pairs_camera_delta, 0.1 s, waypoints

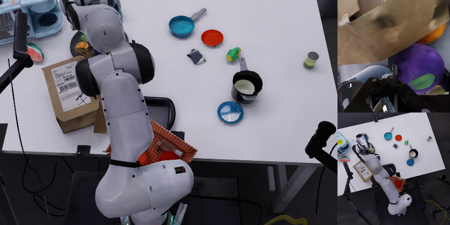R -265 -241 1588, -1 74 67, -9 -67 74, 60. Camera 1293, 0 -52 -86

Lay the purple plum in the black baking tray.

position x=+3 y=-31 z=-24 rotation rx=-0.2 ry=-0.1 rz=+0.0 grip=-40
